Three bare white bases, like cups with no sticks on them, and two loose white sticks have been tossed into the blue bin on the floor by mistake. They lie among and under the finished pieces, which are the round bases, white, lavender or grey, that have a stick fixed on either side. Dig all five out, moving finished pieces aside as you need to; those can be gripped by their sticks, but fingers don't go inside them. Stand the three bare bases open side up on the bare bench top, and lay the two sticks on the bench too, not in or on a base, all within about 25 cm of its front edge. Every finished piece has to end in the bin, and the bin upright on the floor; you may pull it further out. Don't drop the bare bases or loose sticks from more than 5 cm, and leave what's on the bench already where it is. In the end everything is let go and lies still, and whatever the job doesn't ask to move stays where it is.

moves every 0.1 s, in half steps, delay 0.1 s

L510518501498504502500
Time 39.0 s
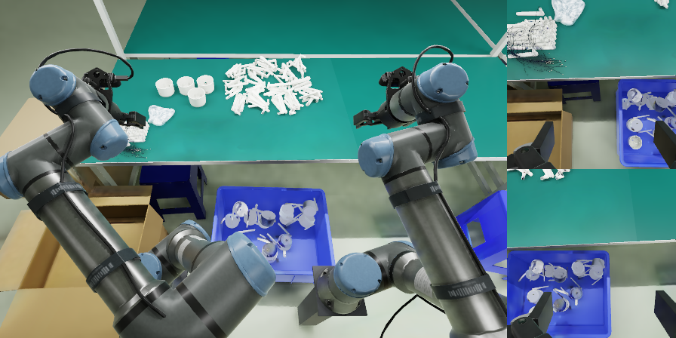C555 R592657391499588548600502499087 L410658393501587549600500499088

L518536503498508502500
L538576505496516504500
L550598506496520506500
L566628507491526507500
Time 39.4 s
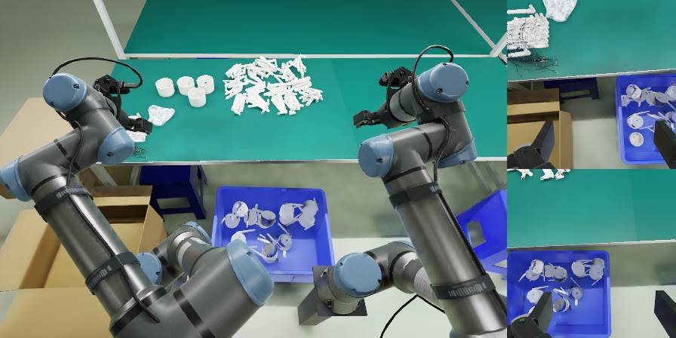C555 R592657391499588548600502499087 L414667394502588547600501493088

L569636510491528507500
L571646512491528507500
L571644510491528507500
L571646510491528507500
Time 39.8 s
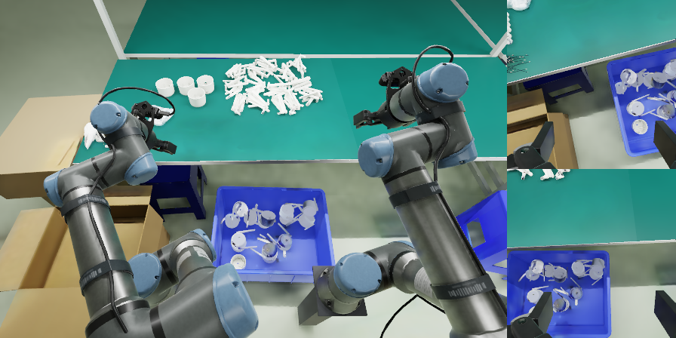C555 R592657391499588548600502499087 L427692395506591542597505475088

L573644510489530507500
L573646510491530507500
L573644510491530507500
L572646508491530507500
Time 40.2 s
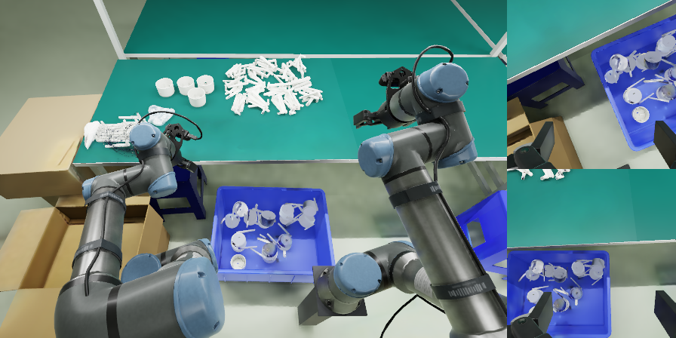C555 R592657391499588548600502499087 L440719397509593535590508457088

L572646508489530509500
L572648508489530509500
L569648510491530509500
L567648510491530507500
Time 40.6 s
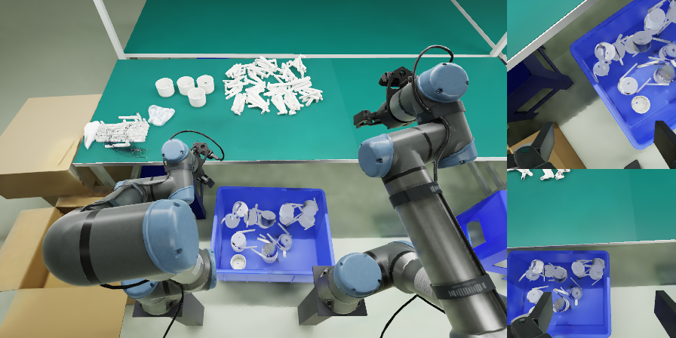C555 R592657391499588548600502499087 L454746399510595528580509440088

L568648508491530507500
L565648509489528507490
L563648511491528507490
L559650511491530507481
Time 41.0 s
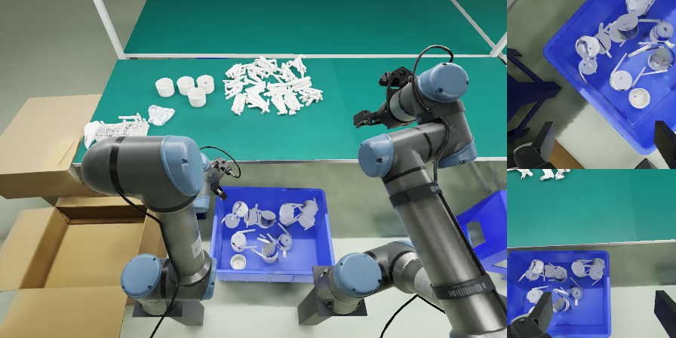C555 R592657391499588548600502499087 L466773401510597521567509426083

L559652511491530507490
L557652511491530509482
L557652513491528509490
L557652511491530509482
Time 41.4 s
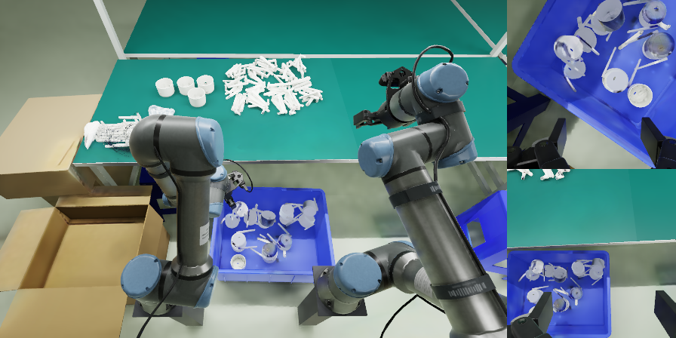C555 R592657391499588548600502499087 L477801404508599514551508415065

L557650511491530507490
L557652511491530507482
L555652511491530507490
L551654512489530509482
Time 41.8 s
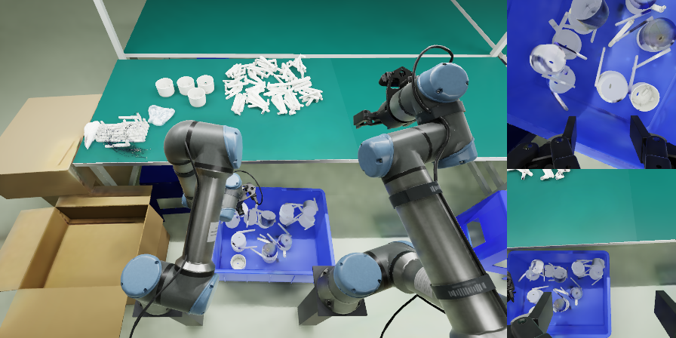C555 R592657391499588548600502499087 L487829406505600507534505406047

L547654512489530509490
L539656517491524507487
L533658517494518505494
L520648520498510502500
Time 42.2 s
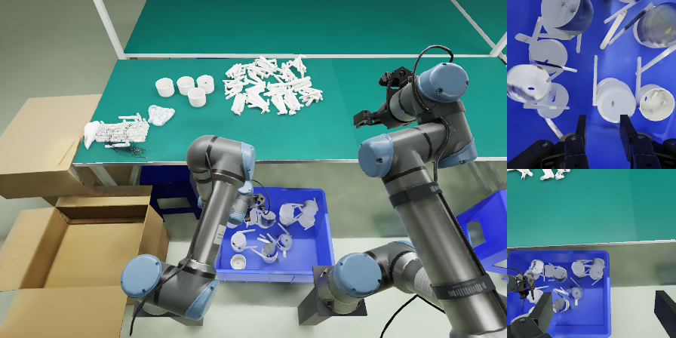C555 R592657391499588548600502499087 L496857409501600501517501401031

L514638519
L507612519
L503594518
L499564510
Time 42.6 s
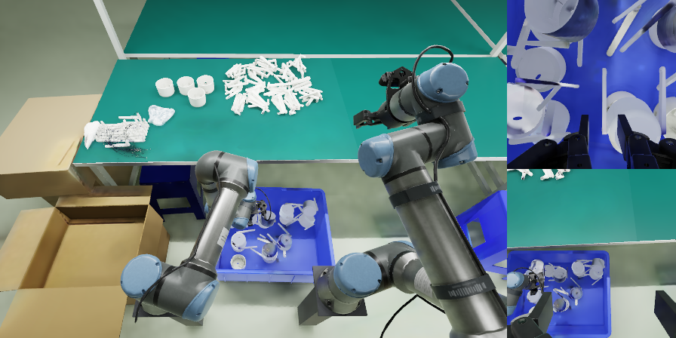C555 R592657391499588548600502499087 L499881413500600501514501401028

L499548508
L500524502
L500510500
hold
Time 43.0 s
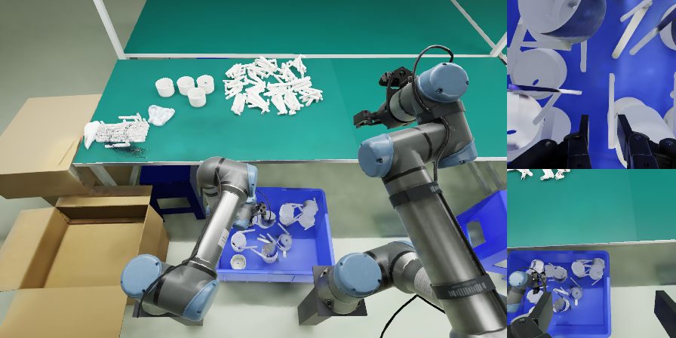C555 R592657391499588548600502499087 L499888415500600501514501401028

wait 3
L501522492
L501542484
L502570480
L502580478
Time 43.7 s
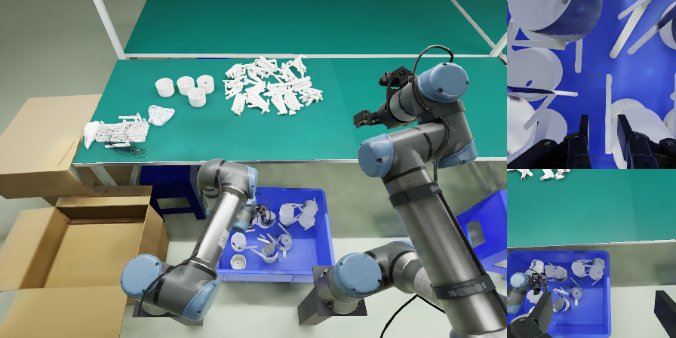C555 R592657391499588548600502499087 L499893413500600500514500401028

L501576486
L503560492
L502544498
L500536496
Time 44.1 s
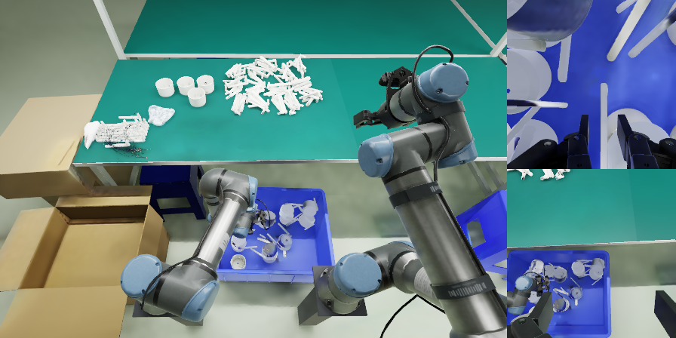C555 R592657391499588548600502499087 L499905411500600501514501401028

L500522498500500500472
L500512498500500500472
L500504498500500500473
L500504498498500500488
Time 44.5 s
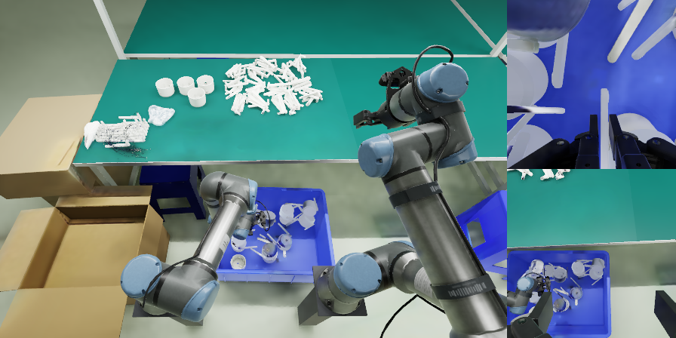C555 R592657391499588548600502499087 L499909411500600501514501401010

L500502498498500500493
L500502498500500500493
L498502498500500500493
hold
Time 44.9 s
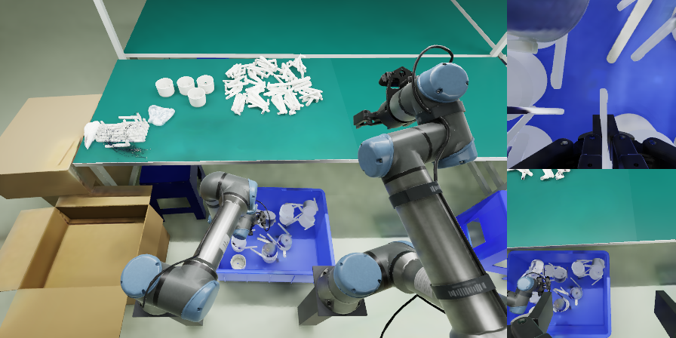C555 R592657391499588548600502499087 L499909411501600500514500401007

hold
hold
hold
L500478500
L500456500
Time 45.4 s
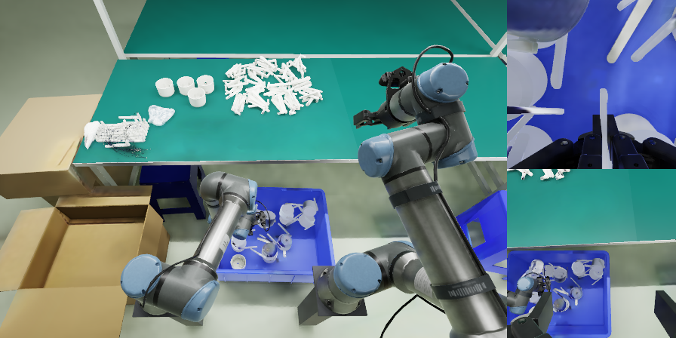C555 R592657391499588548600502499087 L499909411500600500514500401007

L500418502
L502398504
L533400493502496500493
L564416481502494500493
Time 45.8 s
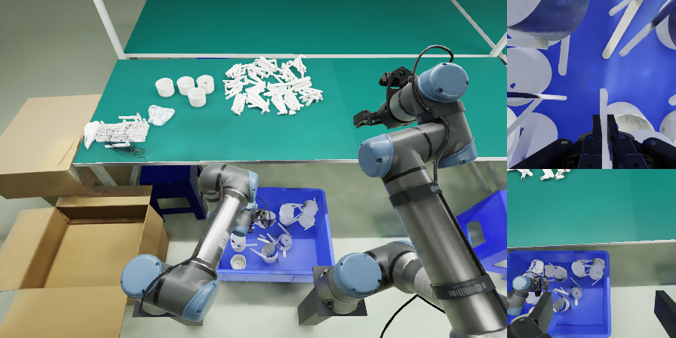C555 R592657391499588548600502499087 L499895410500600500514500401007

L609454463500490500493
L632480453500488500493
L651498446500486500493
L649498442500486500493
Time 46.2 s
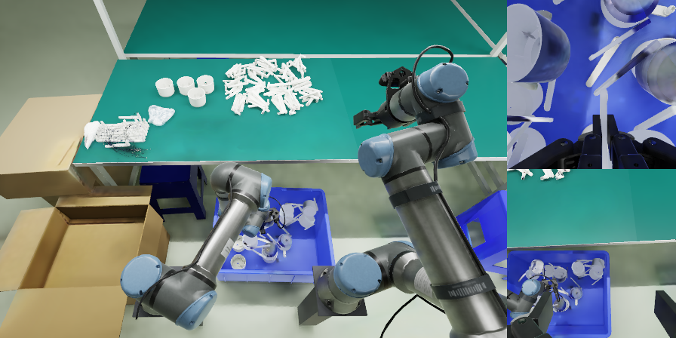C555 R592657391499588548600502499087 L519887403500600500521500402007

L647500442500486500493
L647500442500486500493
L647502442500486500493
L647500442500486500493
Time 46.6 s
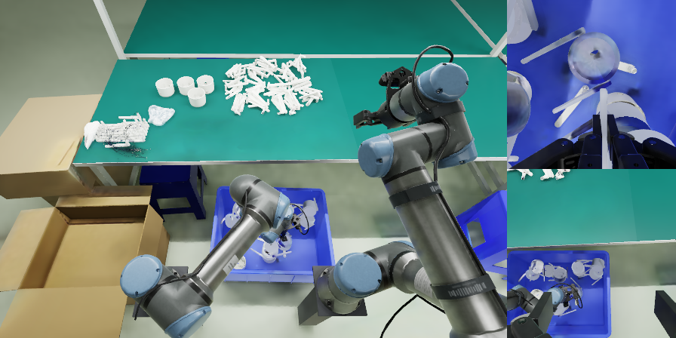C555 R592657391499588548600502499087 L546887393500600501530500404007

L641506445500486500493
L635510447500488502493
L602542460498490502493
L575568470500494500493
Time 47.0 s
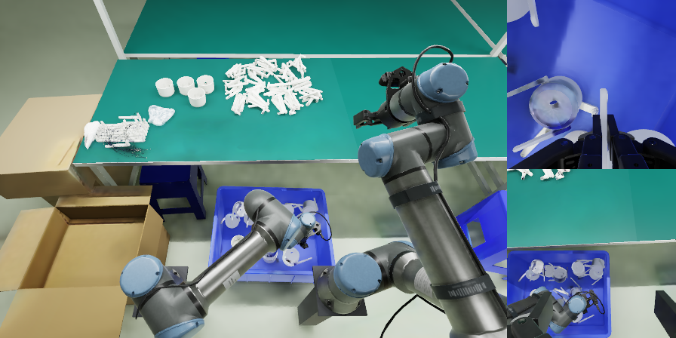C555 R592657391499588548600502499087 L572888383500600501537500407007

L533594485
L515600489
L498606498
L500604498
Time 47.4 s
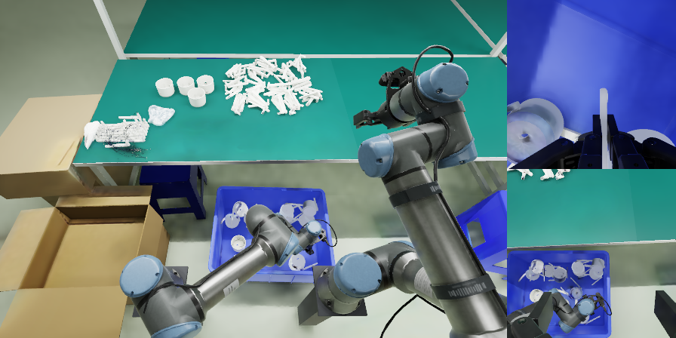C555 R592657391499588548600502499087 L579905380500600501539500408007

L498590498
L498576498
L498554498
L500540500
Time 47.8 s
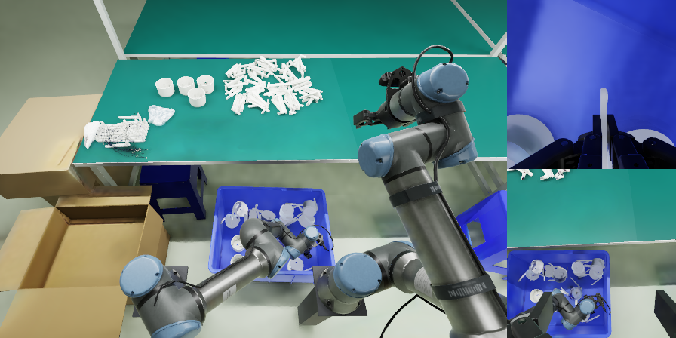C555 R592657391499588548600502499087 L579921380500600501539500408007

L500522500498500502521
L500512500500500502521
L498504500500500500521
L500500500500500500511
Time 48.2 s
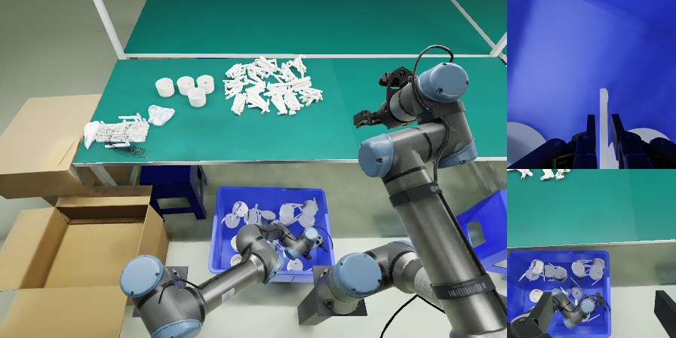C555 R592657391499588548600502499087 L579925380500600500539500408022

hold
L504496502
hold
hold
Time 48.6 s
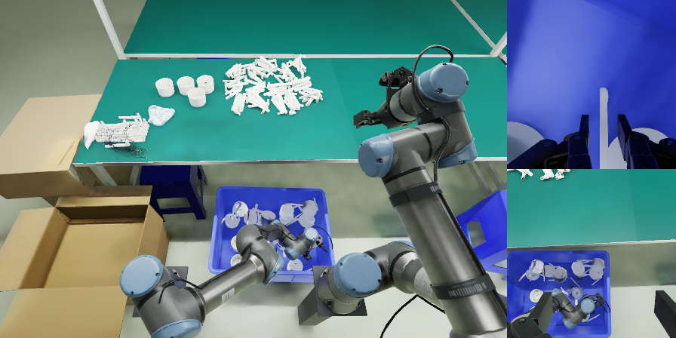C555 R592657391499588548600502499087 L579925380500600500539500408028

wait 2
L502476502
L502454502
L502410502
L500386504
L463378515500498500500
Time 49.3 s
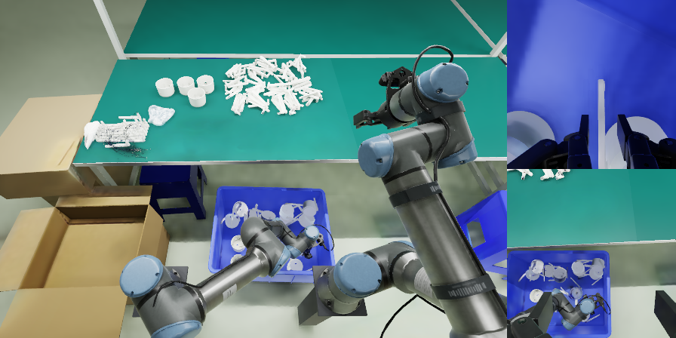C555 R592657391499588548600502499087 L578915380499600500539500408028

L426392526498498502500
L381436536496496504500
L364472543494496505500
L350498546494494505500
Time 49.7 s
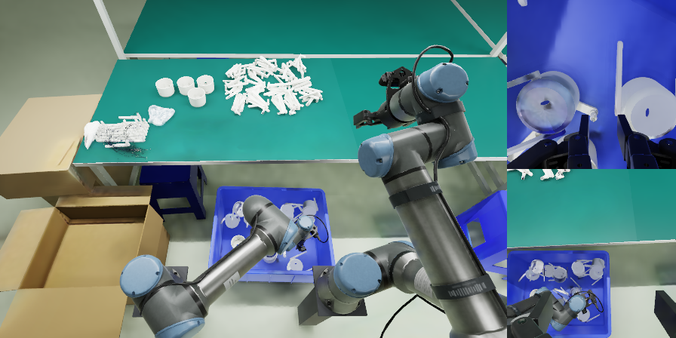C555 R592657391499588548600502499087 L563899384498600498541499409028

L350498546494496505500
L352498546496496506500
L350498546496496506500
L350498546496494506500
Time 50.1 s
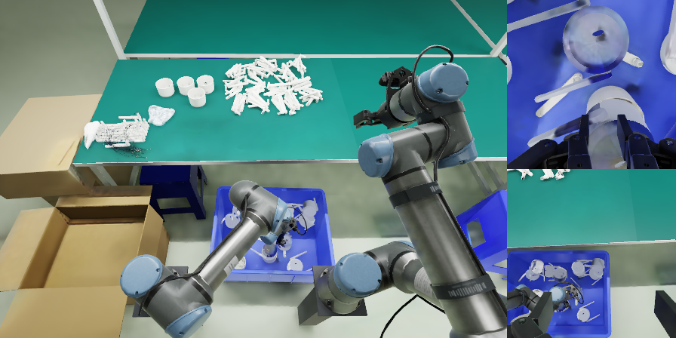C555 R592657391499588548600502499087 L535899392494600494544497410028

L350498546494494505500
L350498544494494505500
L348498544496496506500
L358500541496496506500
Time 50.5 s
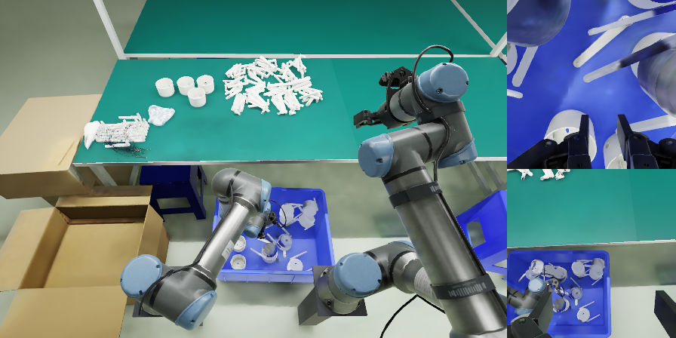C555 R592657391499588548600502499087 L507898400491599489547495412028

L370502540496496506500
L395510530496496504500
L412520521
L447530508
